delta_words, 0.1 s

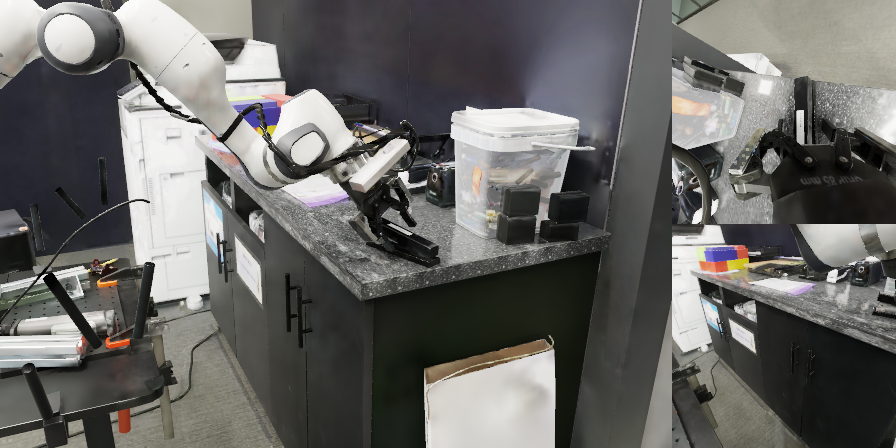R 131 438 1143, 59 80 0, -65 47 -60, 65. Camera 579, 0 34 94, 100 0 0

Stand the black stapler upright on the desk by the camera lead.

R close 39
